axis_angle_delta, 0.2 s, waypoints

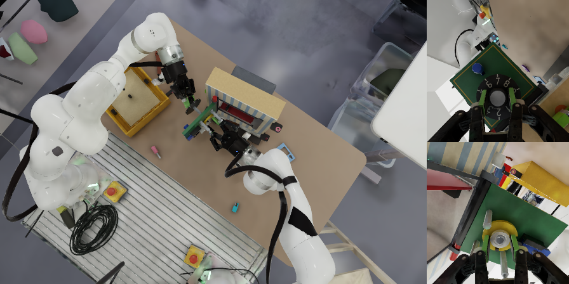R 530 29 190, 10 100 2, -86 9 -50, 33. L 546 145 190, -50 -81 -31, 61 -7 -79, 33. Camera 361 -111 1267, 11 8 -99, 59 -81 0

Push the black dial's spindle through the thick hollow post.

right position: 0.0 0.0 0.0; gripper: 0.0
left position: -0.1 -0.4 0.0; rotation: 0.69 -0.64 0.34 0.2; gripper: 0.0
